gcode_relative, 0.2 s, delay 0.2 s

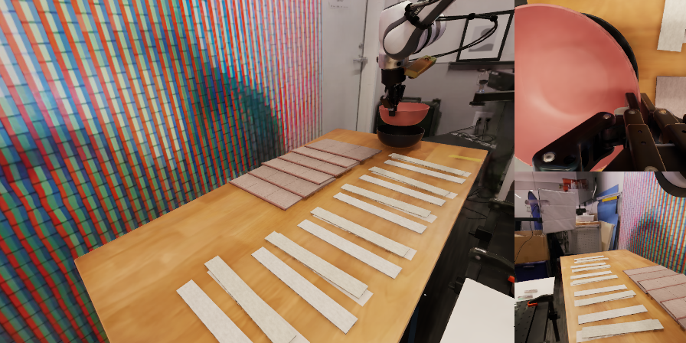R 581 -299 151, -3 -22 -98, 3 98 -22, 4. Camera 187 673 396, 71 -56 -43, -65 -76 -9

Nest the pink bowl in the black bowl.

G91 G1 X0.3 Y0.5 Z-13.2 A0.1 B0.0 C0.2 S0.0
